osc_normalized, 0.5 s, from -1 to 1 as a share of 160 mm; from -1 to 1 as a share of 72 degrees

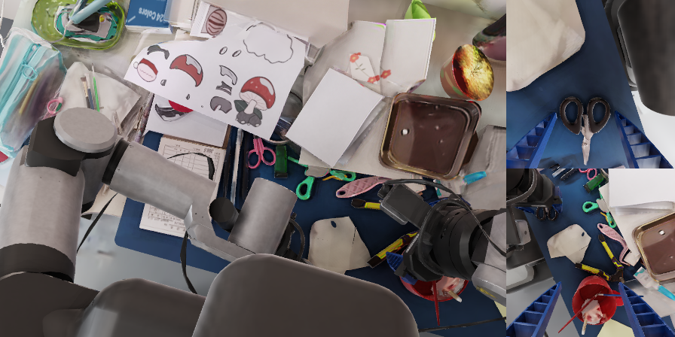R 247 -191 198, 9 24 -97, 93 -38 0, 78. L 182 9 15, -4 -8 -100, -93 37 0, 76. Camera 118 18 1152, 17 5 -98, 26 -96 0

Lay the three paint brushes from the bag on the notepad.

[0.000, 0.000, 0.000, 0.000, 0.000, 0.000, -0.55, 0.000, 0.011, 0.122, 0.000, 0.000, 0.000, -0.49]
